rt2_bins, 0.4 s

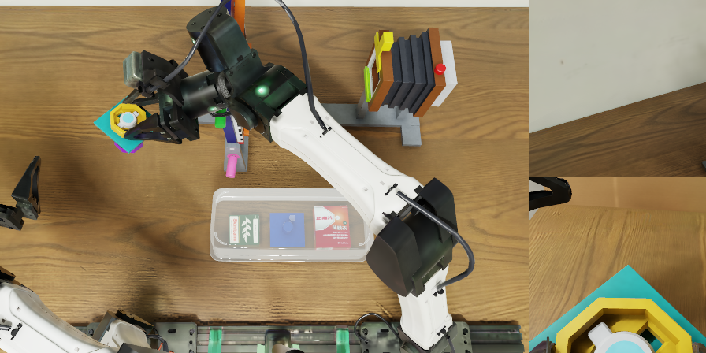R 317 221 302, -16 93 -32, 99 16 -4, 50. L 253 393 306, 98 -20 -8, -21 -96 -20, 75. Camera 22 31 890, 33 -1 -94, 0 -100 1

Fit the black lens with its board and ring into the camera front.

0 135 110 144 142 127 132 154 133 83 141 138 114 94 52
